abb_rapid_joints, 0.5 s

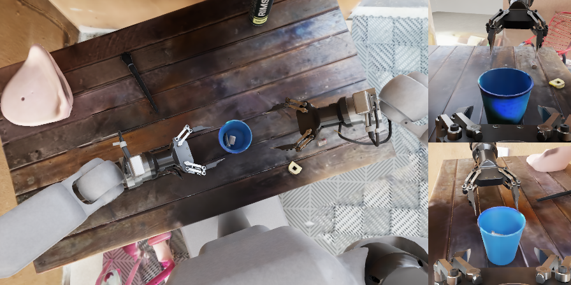R joints -152 13 100 122 51 2 -55, 285 -175 106, 14 84 -52, 99 -16 0, 88. L joints 144 31 -78 -122 -63 -12 19, 300 -40 78, 1 -92 -38, -100 -1 0, 88. Camera 239 -29 800, 9 -1 -100, -33 -94 -2
T_ROB_R: MoveAbsJ [-151.9,12.8,99.5,121.6,50.9,2.0,-54.5], vmax, fine, tool0;
T_ROB_R: g_MoveTo 87.5;
T_ROB_L: MoveAbsJ [143.9,31.1,-77.7,-122.0,-63.3,-12.2,19.1], vmax, fine, tool0;
T_ROB_L: g_MoveTo 87.7;

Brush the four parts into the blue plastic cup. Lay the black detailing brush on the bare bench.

T_ROB_R: g_MoveTo 87.7;
T_ROB_L: MoveAbsJ [142.7,28.4,-77.2,-123.0,-63.5,-12.0,19.7], vmax, fine, tool0;
T_ROB_L: g_MoveTo 87.4;
